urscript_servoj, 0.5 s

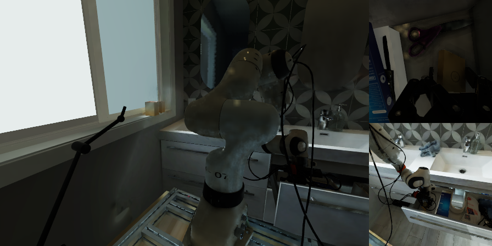R joints -1 50 -21 -117 13 150 -28, 443 -236 -232, -28 -9 -96, -1 100 -9, 60. Camera -429 -132 324, 83 52 -23, 53 -85 -1
servoj([-0.0182, 0.8656, -0.3583, -2.0396, 0.2200, 2.6210, -0.4837])
rq_move(74)

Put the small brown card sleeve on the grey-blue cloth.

servoj([0.0545, 0.8986, -0.4122, -2.0419, 0.2095, 2.6485, -0.3887])
rq_move(73)
